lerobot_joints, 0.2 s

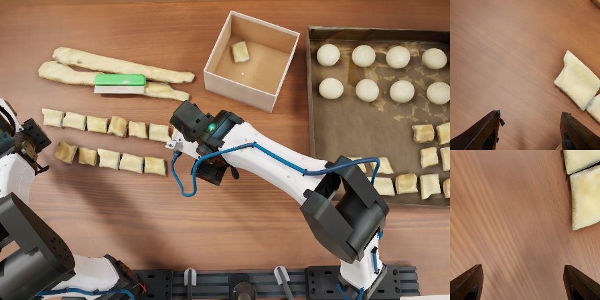R joints 49 116 86 -53 -1 -18, 267 55 66, 5 9 -99, 92 -40 1, 61. L joints 36 96 51 -7 0 0, 336 490 81, 50 36 -78, 58 -81 0, 45. Camera 38 27 919, 29 0 -96, -2 -100 -1
{"right_j1.pos": 49.0, "right_j2.pos": 115.7, "right_j3.pos": 85.8, "right_j4.pos": -53.4, "right_j5.pos": -0.7, "right_j6.pos": -18.5, "right_grip.pos": 65, "left_j1.pos": 35.7, "left_j2.pos": 96.0, "left_j3.pos": 51.2, "left_j4.pos": -6.6, "left_j5.pos": -0.3, "left_j6.pos": 0.4, "left_grip.pos": 47}

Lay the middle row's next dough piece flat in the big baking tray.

{"right_j1.pos": 52.3, "right_j2.pos": 123.6, "right_j3.pos": 98.4, "right_j4.pos": -57.4, "right_j5.pos": -1.6, "right_j6.pos": -22.0, "right_grip.pos": 66, "left_j1.pos": 35.7, "left_j2.pos": 96.0, "left_j3.pos": 51.2, "left_j4.pos": -6.6, "left_j5.pos": -0.3, "left_j6.pos": 0.4, "left_grip.pos": 48}
